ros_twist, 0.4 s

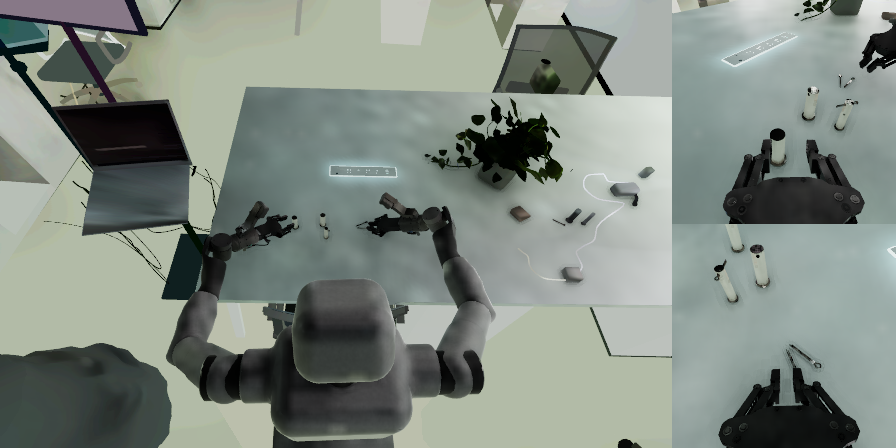R 583 -145 47, 32 73 -60, 92 -40 0, 14. L 581 159 84, 58 -75 -31, -79 -62 1, 38. Camera -140 32 1151, 55 -4 -83, -3 -100 3

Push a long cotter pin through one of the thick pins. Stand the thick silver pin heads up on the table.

right_twist: {linear: {x: 0.009, y: -0.042, z: -0.011}, angular: {x: -0.02, y: 0.00, z: 0.01}}
right_gripper: {position: 0.013}
left_twist: {linear: {x: 0.005, y: 0.017, z: -0.053}, angular: {x: 0.00, y: 0.00, z: 0.02}}
left_gripper: {position: 0.038}
